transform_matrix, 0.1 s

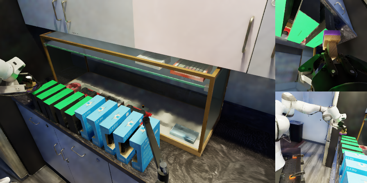R 716 197 220, 70 8 -71, -11 99 0, 23. Camera -252 -552 793, 83 8 -56, 6 -100 -6
matrix: -0.705 -0.114 0.700 0.716 -0.082 0.994 0.079 0.197 -0.704 -0.002 -0.710 0.220; gripper: 0.023

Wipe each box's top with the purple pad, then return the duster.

matrix: -0.706 -0.123 0.697 0.714 -0.085 0.992 0.089 0.199 -0.703 0.004 -0.711 0.220; gripper: 0.000
